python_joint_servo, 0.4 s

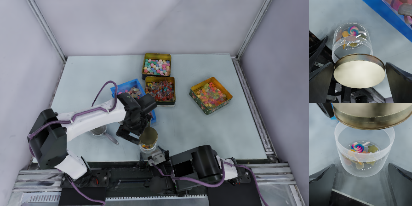R joints 100 127 30 75 79 19, 113 25 25, 94 34 -7, 34 -94 3, 83. L joints -53 91 66 -63 -6 -117, 168 56 110, 11 1 -99, 89 -44 9, 81. Camera -142 16 859, 53 -2 -85, -3 -100 1
right.servo_j([1.738, 2.211, 0.525, 1.314, 1.372, 0.334])
right.gripper.move(0.083)
left.servo_j([-0.920, 1.592, 1.161, -1.099, -0.100, -2.034])
left.gripper.move(0.081)

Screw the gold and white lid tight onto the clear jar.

right.servo_j([1.699, 2.230, 0.572, 1.307, 1.362, 0.331])
right.gripper.move(0.084)
left.gripper.move(0.040)
